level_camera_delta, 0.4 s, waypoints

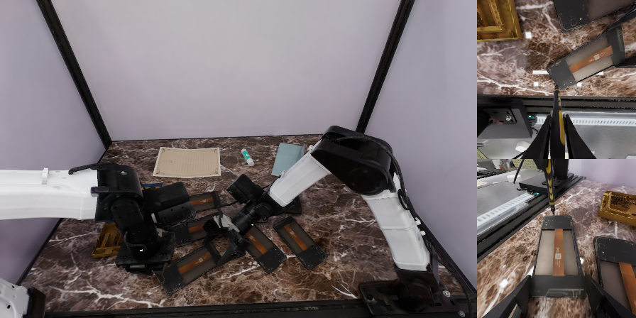R -77 609 348, -72 50 -49, -56 0 83, 73. L -190 516 252, -1 100 -3, 100 2 7, 15. Camera 622, -1 63 78, 100 1 0

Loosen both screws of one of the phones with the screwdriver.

R501502499499501499489 L506497503500419498485
